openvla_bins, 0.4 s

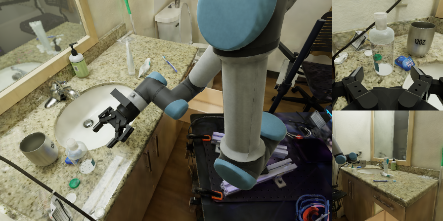R -223 95 638, -67 73 -16, -69 -52 50, 85. Camera 618, 0 -67 -74

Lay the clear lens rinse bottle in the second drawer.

128 127 129 129 129 128 255
